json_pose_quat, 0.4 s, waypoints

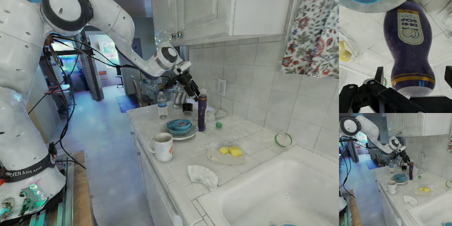R 752 -13 186, 35 -45 -82, 78 63 -1, 88. Camera 217 -603 439, 46 80 -39, 85 -52 -7
{"arm": {"position": [0.752, -0.013, 0.186], "rotation": [0.267, 0.409, 0.863, -0.132], "gripper": 0.088}}

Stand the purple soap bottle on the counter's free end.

{"arm": {"position": [0.772, -0.033, 0.174], "rotation": [0.264, 0.406, 0.866, -0.125]}}
